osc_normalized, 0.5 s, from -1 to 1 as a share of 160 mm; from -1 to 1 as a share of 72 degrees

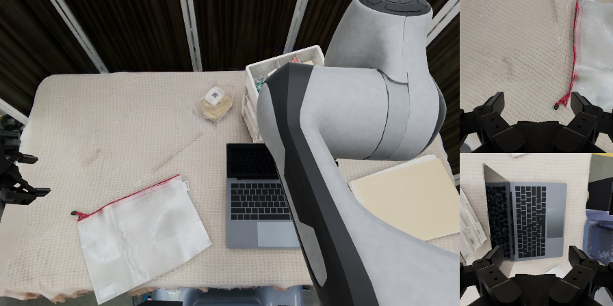R 441 -149 305, -18 0 -98, -98 -3 18, 85. L 414 474 192, 19 -29 -94, -83 -56 0, 85. Camera 260 8 831, 34 1 -94, 3 -100 0

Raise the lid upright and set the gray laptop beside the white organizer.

[0.001, 0.023, -0.013, 0.001, 0.002, 0.000, -1.00, 0.000, 0.000, 0.000, 0.000, 0.000, 0.000, -1.00]
